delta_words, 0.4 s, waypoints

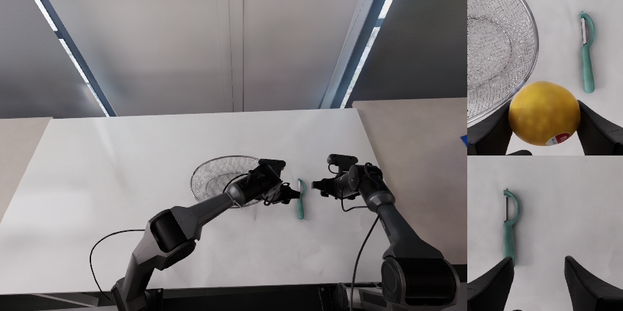R 295 782 388, -3 96 29, 99 7 -11, 53. L 108 790 379, 17 95 25, 97 -12 -23, 60. Camera 923, -2 83 56, 100 2 0

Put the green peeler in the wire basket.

R left 42 down 19 away 8 tipright 3 close 1 L left 43 up 1 away 17 tipnear 8 cw 24 tipright 17 close 41
